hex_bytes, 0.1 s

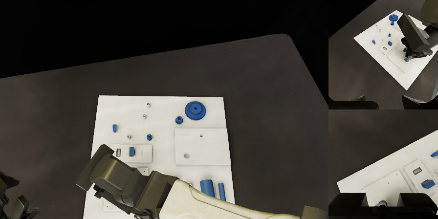R -80 697 124, -48 84 26, 48 0 88, 13. L -264 575 95, 51 69 52, 71 0 -70, 74. Camera 744, 2 89 46, 100 -3 0

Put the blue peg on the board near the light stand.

7F48047FC80E8647FAFFF800800800800800800000
